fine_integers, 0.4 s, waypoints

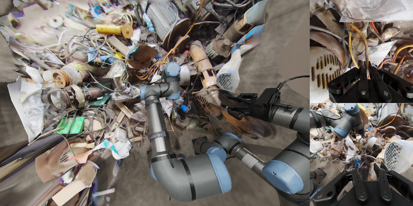R 369 -184 447, 42 29 -86, 57 -82 0, 50. L 656 15 143, 24 -10 -97, 36 93 -1, 9. Camera 401 223 923, 7 -11 -99, -21 -97 9
36928,-18356,44708,-27555,-8624,-7494,4978,65638,1479,14269,5302,28350,-772,863

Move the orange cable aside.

36925,-18353,44713,-27553,-8624,-7497,5024,65591,-751,16830,4576,28410,-4454,0
